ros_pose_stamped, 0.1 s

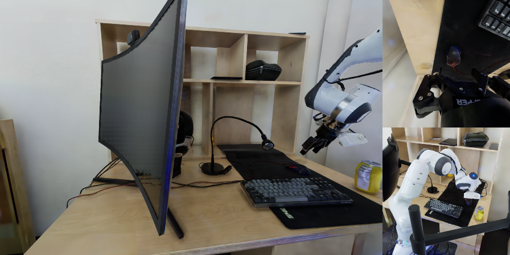R 638 -270 112, 48 11 -87, -19 98 1, 88. Camera 21 417 362, 97 -16 -17, -16 -99 1
pose: {position: {x: 0.6380, y: -0.2696, z: 0.1120}, orientation: {x: -0.093, y: 0.963, z: 0.031, w: 0.251}}
gripper: {position: 0.0884}

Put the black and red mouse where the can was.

pose: {position: {x: 0.6624, y: -0.2689, z: 0.0980}, orientation: {x: -0.116, y: 0.957, z: 0.033, w: 0.264}}
gripper: {position: 0.0886}
